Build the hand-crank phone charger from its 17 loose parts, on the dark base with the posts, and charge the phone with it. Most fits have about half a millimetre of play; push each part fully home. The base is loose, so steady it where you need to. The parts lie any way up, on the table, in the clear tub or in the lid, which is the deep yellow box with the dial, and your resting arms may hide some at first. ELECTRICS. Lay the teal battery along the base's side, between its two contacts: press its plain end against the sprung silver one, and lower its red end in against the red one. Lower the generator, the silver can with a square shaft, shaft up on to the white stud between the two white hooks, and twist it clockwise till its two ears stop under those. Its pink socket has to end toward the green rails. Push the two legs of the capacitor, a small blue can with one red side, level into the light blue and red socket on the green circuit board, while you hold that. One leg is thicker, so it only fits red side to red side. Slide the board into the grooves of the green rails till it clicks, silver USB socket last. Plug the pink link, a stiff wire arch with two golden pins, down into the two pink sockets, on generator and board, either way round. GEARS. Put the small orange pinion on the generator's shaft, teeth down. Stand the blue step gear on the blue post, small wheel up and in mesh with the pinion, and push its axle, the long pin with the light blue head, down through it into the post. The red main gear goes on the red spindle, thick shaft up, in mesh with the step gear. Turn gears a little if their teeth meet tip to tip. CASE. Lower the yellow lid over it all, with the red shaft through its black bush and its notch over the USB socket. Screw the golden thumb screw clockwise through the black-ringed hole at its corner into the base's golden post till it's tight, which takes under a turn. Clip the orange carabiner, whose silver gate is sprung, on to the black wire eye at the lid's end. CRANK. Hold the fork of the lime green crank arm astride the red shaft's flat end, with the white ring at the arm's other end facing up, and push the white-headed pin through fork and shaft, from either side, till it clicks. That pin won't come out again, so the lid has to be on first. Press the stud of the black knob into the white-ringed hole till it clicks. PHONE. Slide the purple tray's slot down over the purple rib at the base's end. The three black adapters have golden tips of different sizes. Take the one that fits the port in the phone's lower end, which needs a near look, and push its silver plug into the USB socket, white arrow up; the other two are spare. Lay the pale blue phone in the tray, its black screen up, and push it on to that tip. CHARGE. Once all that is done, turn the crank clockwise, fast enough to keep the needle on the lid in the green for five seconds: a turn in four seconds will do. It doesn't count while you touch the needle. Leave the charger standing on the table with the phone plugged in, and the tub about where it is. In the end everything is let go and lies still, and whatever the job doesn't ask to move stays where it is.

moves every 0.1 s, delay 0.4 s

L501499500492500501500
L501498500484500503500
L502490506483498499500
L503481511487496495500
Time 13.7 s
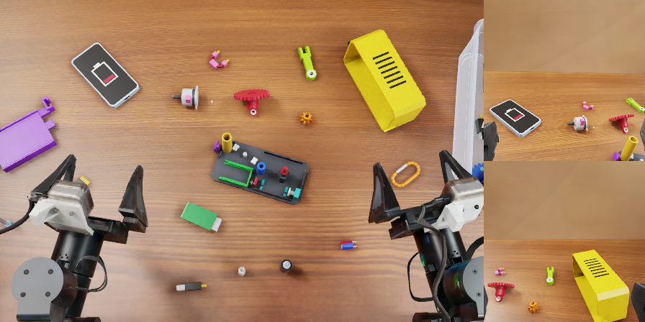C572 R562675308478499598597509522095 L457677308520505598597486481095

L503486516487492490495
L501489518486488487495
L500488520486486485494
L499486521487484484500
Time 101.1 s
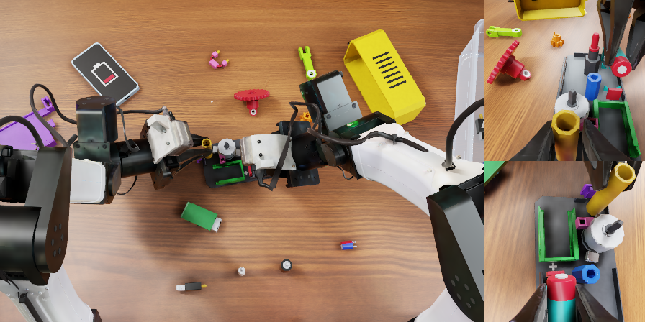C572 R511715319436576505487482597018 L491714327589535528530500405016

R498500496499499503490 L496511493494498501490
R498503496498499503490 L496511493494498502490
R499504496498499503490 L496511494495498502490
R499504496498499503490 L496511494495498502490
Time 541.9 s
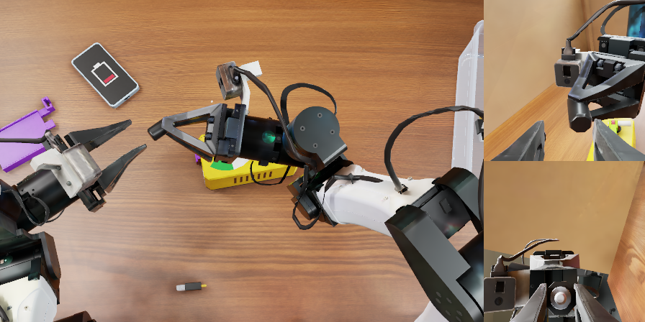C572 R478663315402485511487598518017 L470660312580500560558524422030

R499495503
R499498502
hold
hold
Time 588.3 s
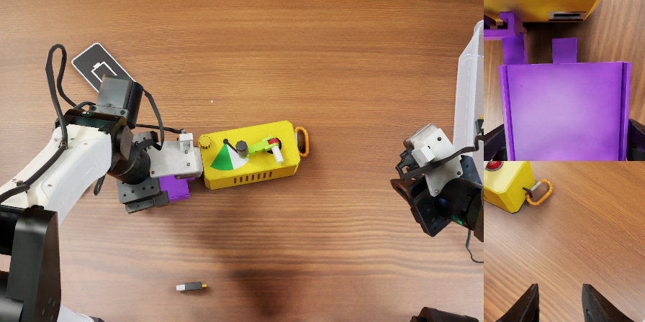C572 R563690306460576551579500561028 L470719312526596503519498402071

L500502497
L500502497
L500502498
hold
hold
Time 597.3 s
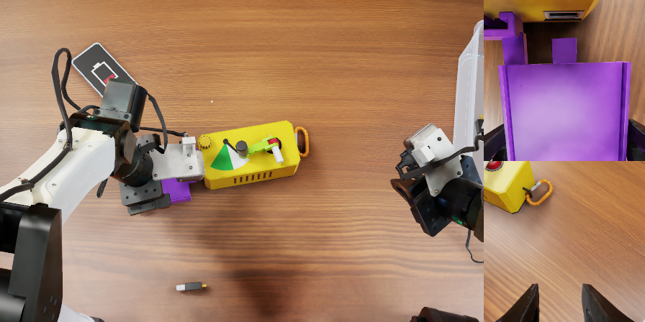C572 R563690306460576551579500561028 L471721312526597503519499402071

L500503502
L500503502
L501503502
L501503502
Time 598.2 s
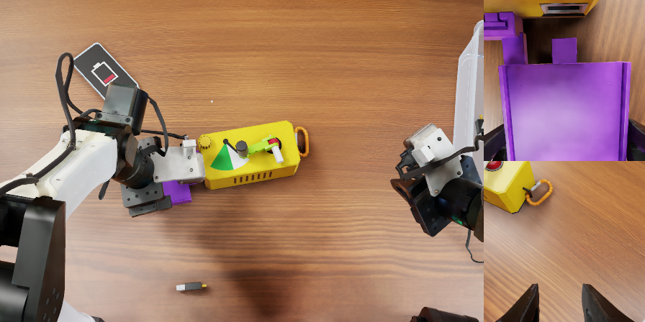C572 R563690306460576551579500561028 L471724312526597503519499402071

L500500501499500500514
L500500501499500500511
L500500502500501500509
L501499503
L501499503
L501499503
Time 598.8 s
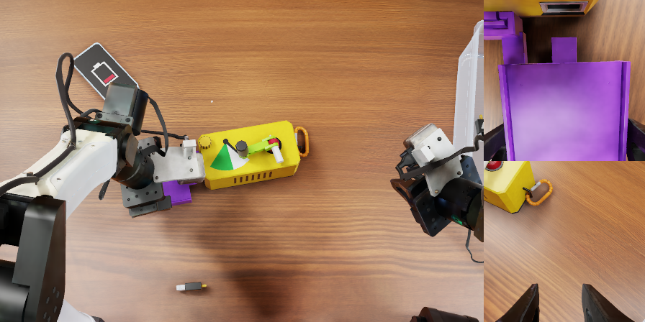C572 R563690306460576551579500561028 L470724311525597502518498402076

L501499503
L501499503
L499483503
L497468502501499499500
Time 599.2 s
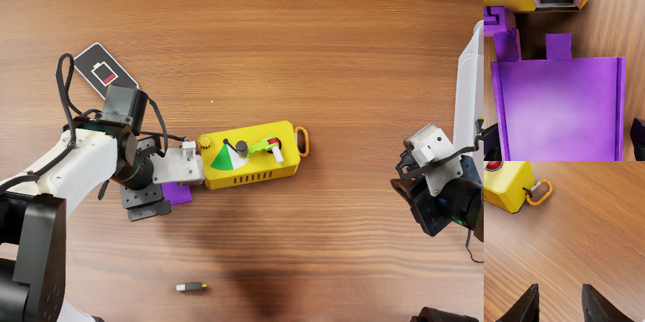C572 R563690306460576551579500561028 L470725311525597502517497402081

L498469507503499498500
L502474513507500497500
L506480515508501497500
L507481515508501497500
L507481515507500497500
L507482515507500497500
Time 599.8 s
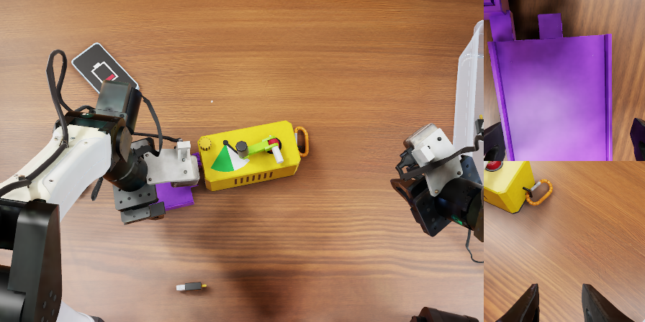C572 R563690306460576551579500561028 L468722308523597497519492402081

L506485513507500497500
L505490507504500497500
L504495502
L503498502
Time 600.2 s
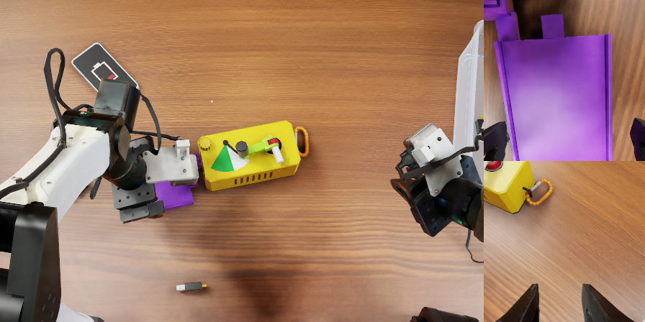C572 R563690306460576551579500561028 L468720309523597498519494402081

L502499501
hold
hold
hold
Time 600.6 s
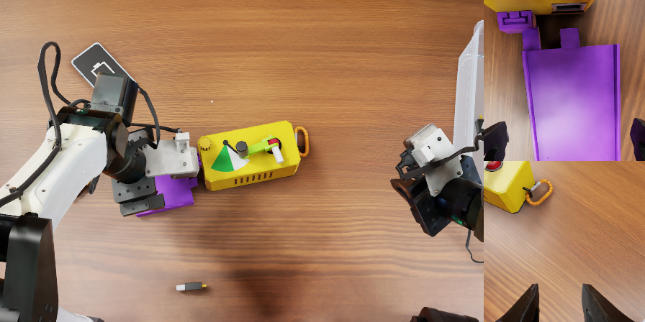C572 R563690306460576551579500561028 L469717312525597502519498402081

hold
L503502489496494503500
L505504479491488506500
L505503475490482508500
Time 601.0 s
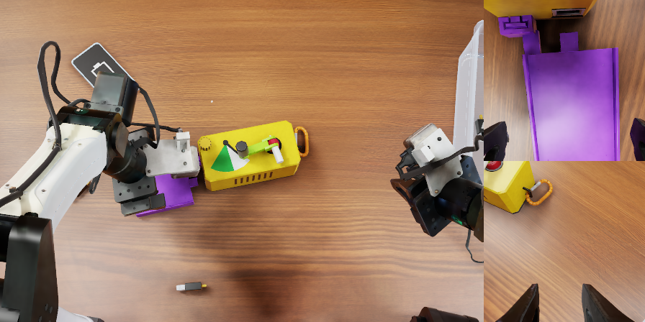C572 R563690306460576551579500561028 L469717312526596502518497402081

L503504475489478510500
L501501479490475511500
L501499483491474511500
L501499484492473511500
L502498485492473511500
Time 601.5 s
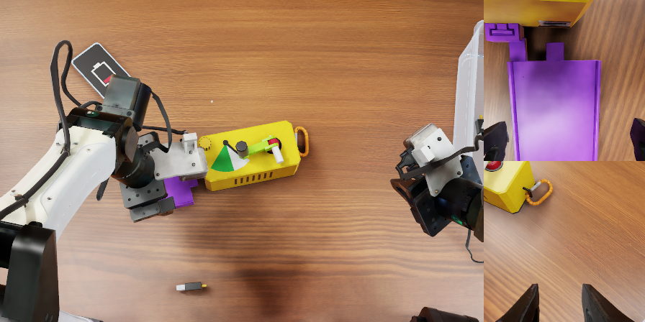C572 R563690306460576551579500561028 L472716308524597499527493404081

L502498485492473511495
L502497486493473511495
L502499485492473511500
L502500485492473512500
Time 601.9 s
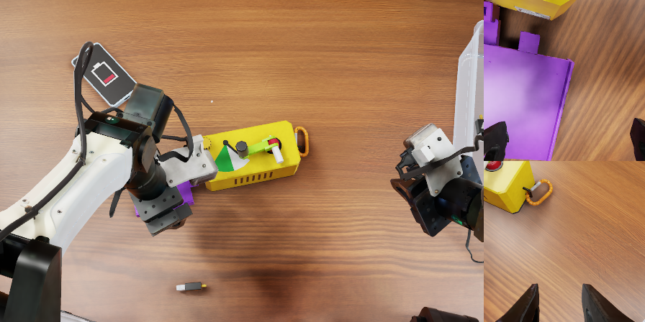C572 R563690306460576551579500561028 L474715301516598492548485414081

L503500485492474512500
L503500484492474512500
L503501483491474512500
L503502483491474512500
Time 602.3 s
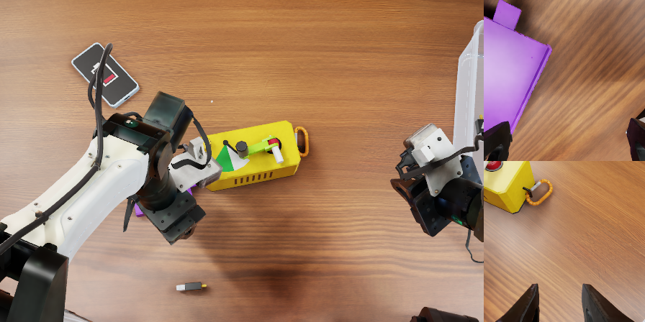C572 R563690306460576551579500561028 L476713295510598485569482430077

L504502483490474512495
L505502482490474511495
L506502482490474511500
L506501481490474511500
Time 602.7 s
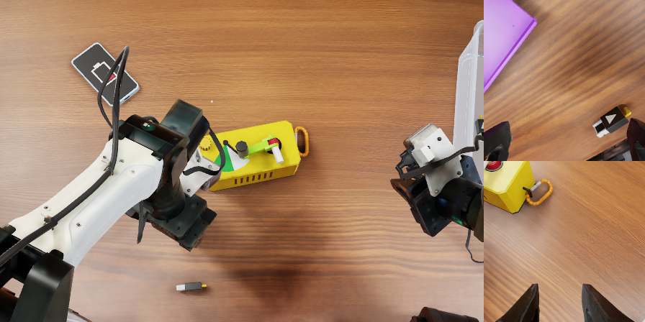C572 R563690306460576551579500561028 L478712289506597478585484449077

L507501481490475511500
L507501481489475511500
L505504480489477510500
L502507481490480510500
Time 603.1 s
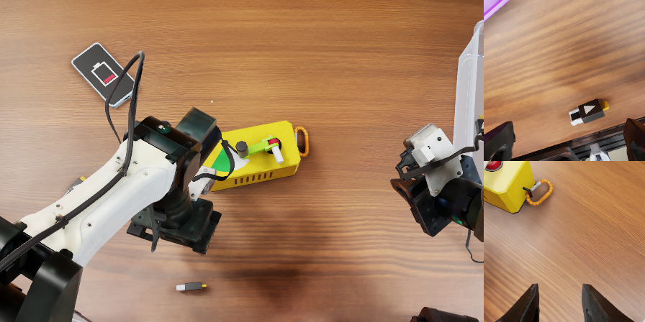C572 R563690306460576551579500561028 L480710283503595470595488472072

L499509481491484509500
L496510481491488509500
L495513483493492507500
L496515486495495506500
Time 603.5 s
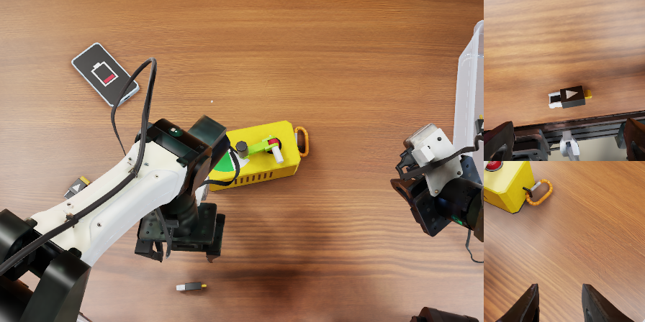C572 R563690306460576551579500561028 L482709278504592462600494495072

L497516489497497505500
L498517490498498504500
L497517491498499504500
L495514490498499504500
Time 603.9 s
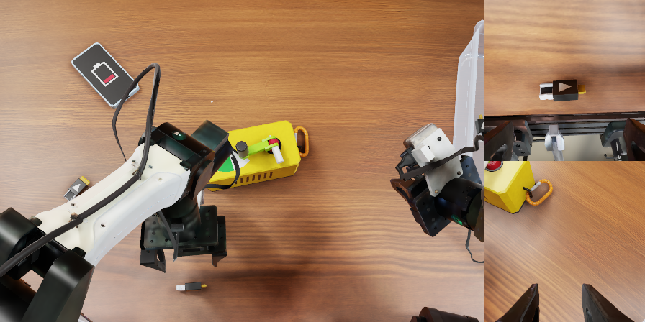C572 R563690306460576551579500561028 L483710275506591458600497507072

L494511491497499504500
L494510492497500504500
L494509493497500504500
L494509493498500504500
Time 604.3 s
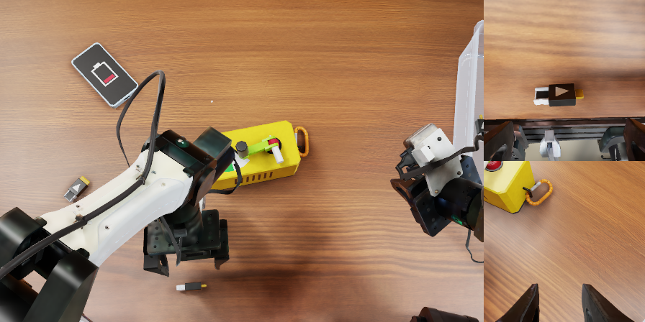C572 R563690306460576551579500561028 L484712274506591459600497509072

L495508494498500504500
L496505497
L497503499
L498502500
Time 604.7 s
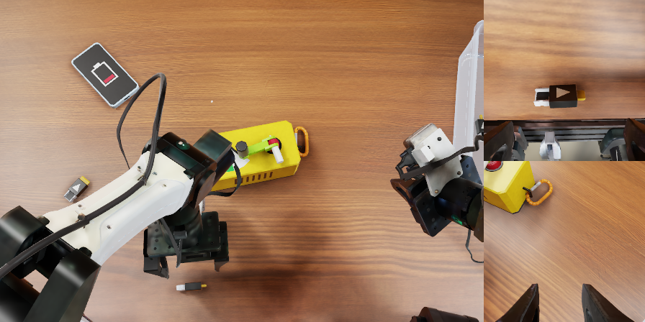C572 R563690306460576551579500561028 L484713273506591458600498509072

hold
hold
hold
hold
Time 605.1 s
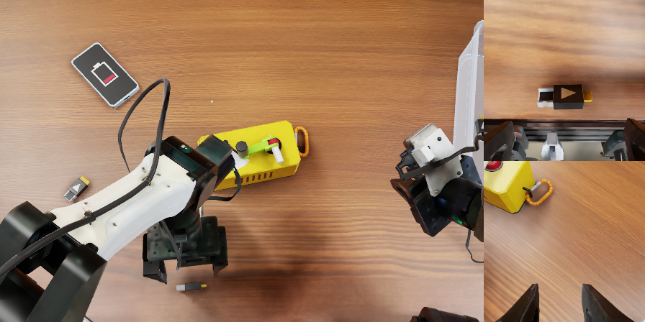C572 R563690306460576551579500561028 L483715272504590456600500509072

hold
hold
L500507497500502500500
L500514495501504500500
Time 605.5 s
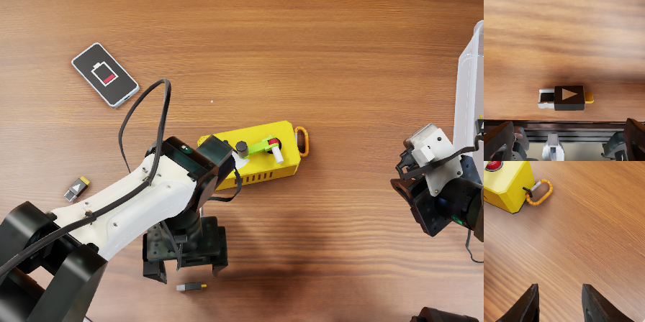C572 R563690306460576551579500561028 L483715272504590457600500509072

L500515493500504501500
L499513493
L500510495
L500508495
L500507496
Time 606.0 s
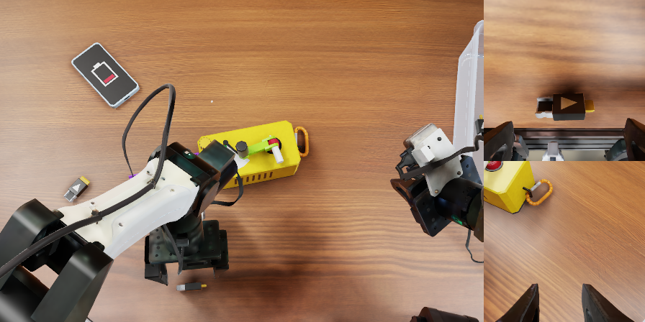C572 R563690306460576551579500561028 L484718271503590457600500507072

L500507496
L500507496
L500506496
L500504498
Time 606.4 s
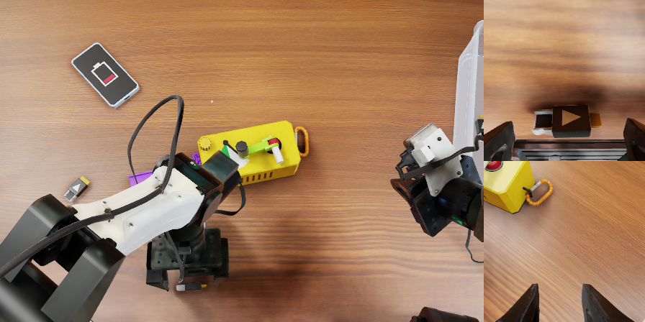C572 R563690306460576551579500561028 L483722269501590457600501505072

hold
hold
hold
hold
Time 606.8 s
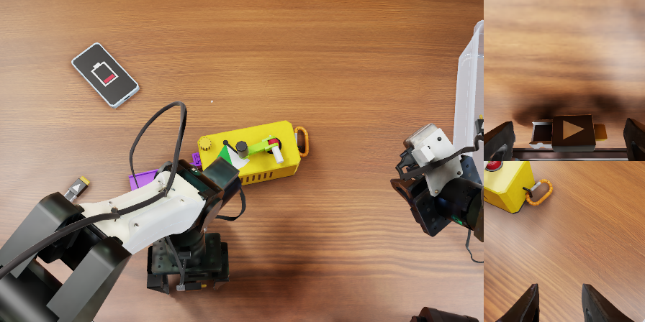C572 R563690306460576551579500561028 L483724268501590457600501505072

L501500500500500499460
L501500500500500499460
L500499500500500499460
L500499499500500500460
L500499500500500499460
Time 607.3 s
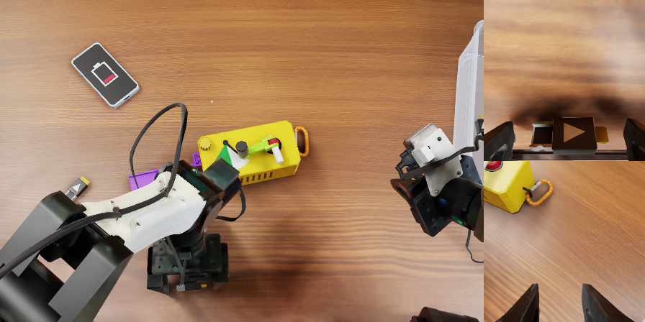C572 R563690306460576551579500561028 L483724268501590457600501505061

L500499500500500499460
hold
hold
hold
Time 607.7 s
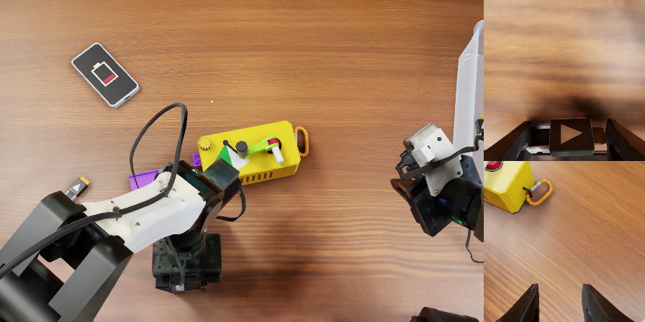C572 R563690306460576551579500561028 L483725268501591458600501505047

hold
L501484507503501498490
L502470514506502496490
L500468527513507492490
L499474540519511488490
L493480541520515489490
L490482541520517491490
L487486538519518491490
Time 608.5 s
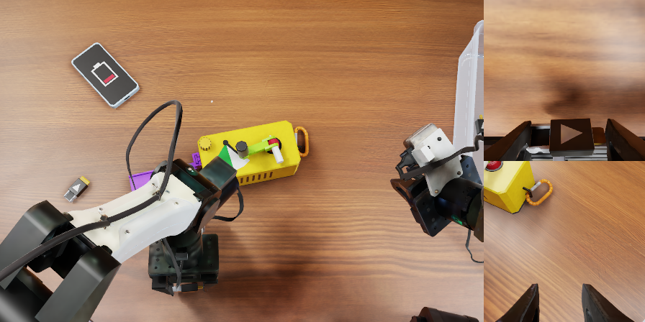C572 R563690306460576551579500561028 L483720269503591459600499504047

L486489536519518491490
L487491535520519491490
L488492533519520491490
L488494531518520492490
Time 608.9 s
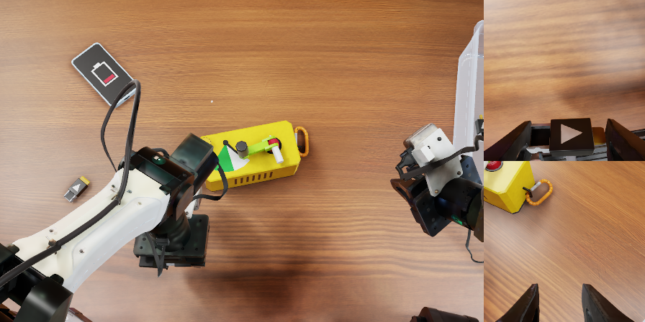C572 R563690306460576551579500561028 L480715278510596474599488493047

L488496531518520492490
L489496530518520491490
L491496530518520490490
L492496529517521489490
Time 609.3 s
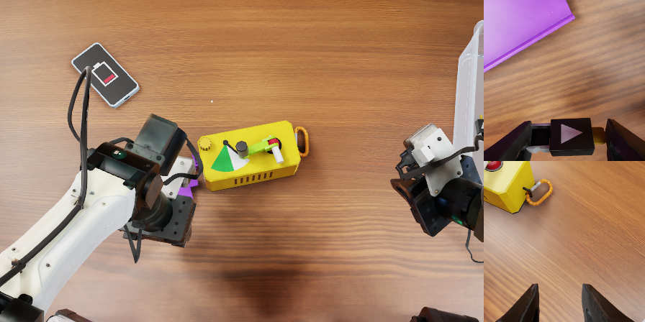C572 R563690306460576551579500561028 L476713290518598492595480476047

L494497528517521489490
L495494532518521489490
L496493534518521489490
L496494535519521489490
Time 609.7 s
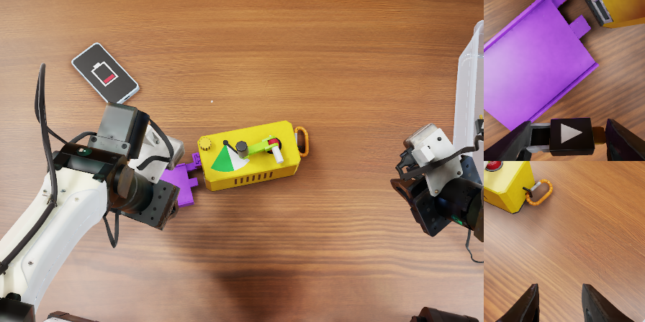C572 R563690306460576551579500561028 L471713301526596507588479458047

L496492537520521488490
L496492537521521488490
L496492538521521488490
L496493539522521488490
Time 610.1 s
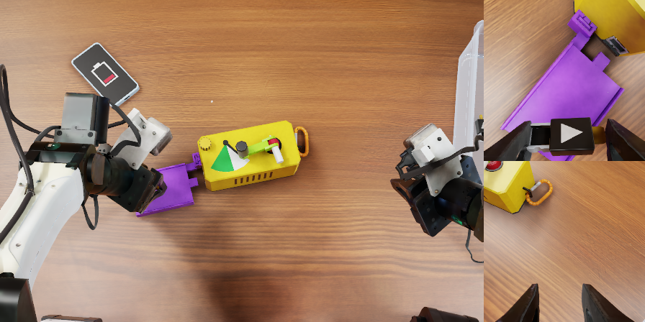C572 R563690306460576551579500561028 L467713311538591519578480441047

L496494540523521487490
L496496539523521487490
L495496538523521487490
L496498536523519488490
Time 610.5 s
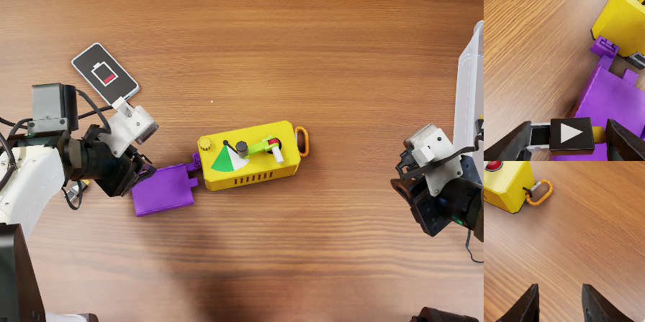C572 R563690306460576551579500561028 L463714321551582527566483426047

L497498533522517489490
L499497525518513491490
L501498517513509493490
L502499511509506495490
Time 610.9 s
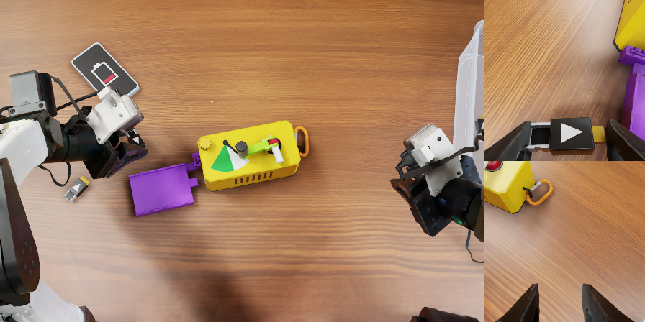C572 R563690306460576551579500561028 L460717331564571530550490414047

L502501509506504496490
L501502508505502497490
L501503508504501497490
L502504505502501497490
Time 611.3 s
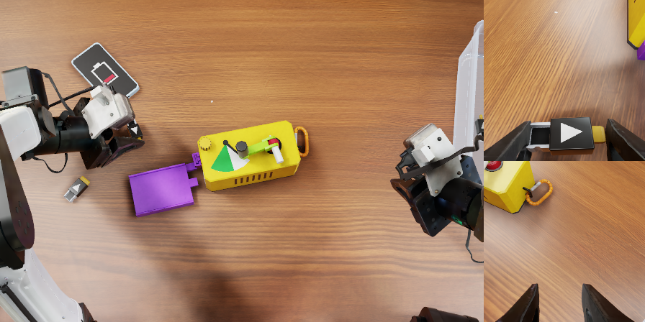C572 R563690306460576551579500561028 L459720336572562530540498408047

L503507502500501496490
L503506501500501496490
L503503501501501496490
L502500502501501496490
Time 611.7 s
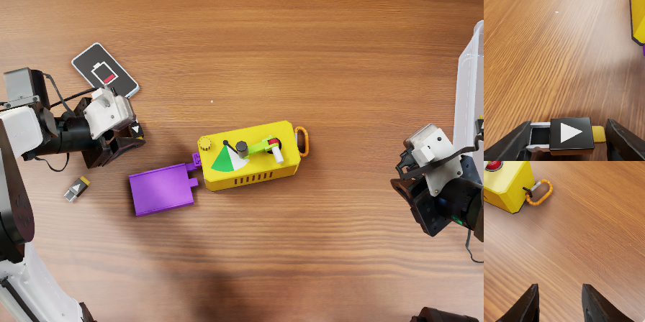C572 R563690306460576551579500561028 L459721337573561531538501408047

L502500501501501497490
L502500501501501497490
L502500501501501497490
L502500502
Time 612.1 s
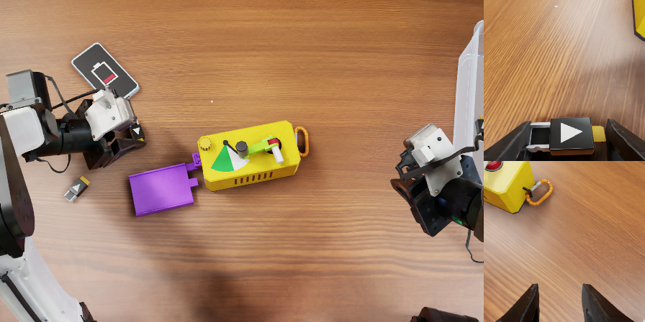C572 R563690306460576551579500561028 L460723337573561531538500408047

L501499502
L500498503
L499498503
L499499503
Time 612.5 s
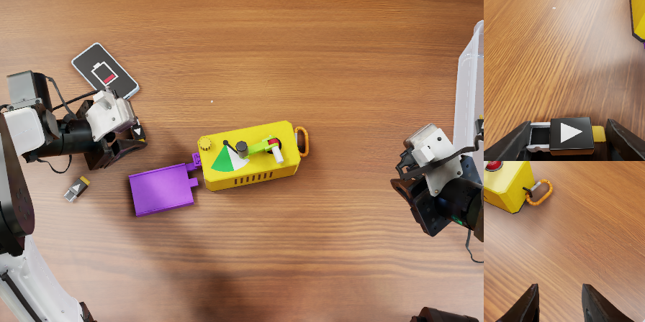C572 R563690306460576551579500561028 L460723337574560530538500407047

L499499503
L499499502
L499499502
L499499502
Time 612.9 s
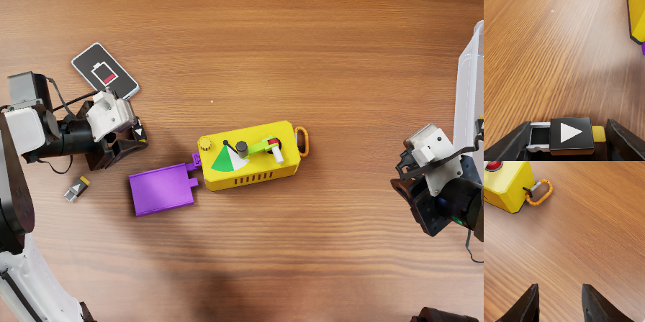C572 R563690306460576551579500561028 L461723337575559530537499407047

L499499502
hold
hold
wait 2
L500502500
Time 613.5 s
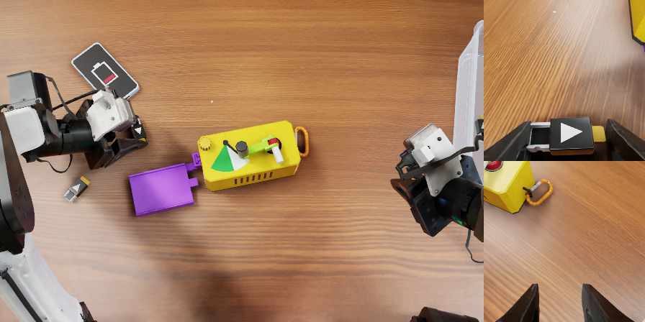C572 R563690306460576551579500561028 L460723337575559530537500407047

L500503500
L500503500
L500503499
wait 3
L500501499499500500514
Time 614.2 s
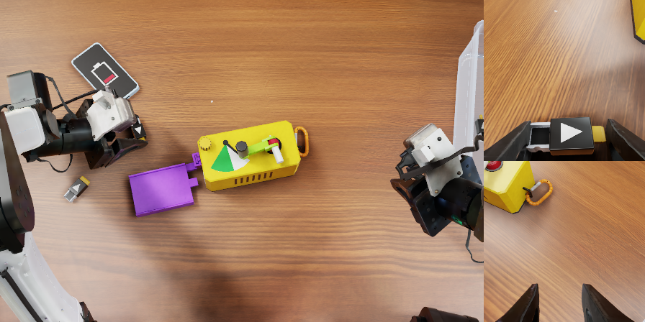C572 R563690306460576551579500561028 L460723338575559531537501407047

L500501499499500500514
L500501499499500500512
hold
hold
hold
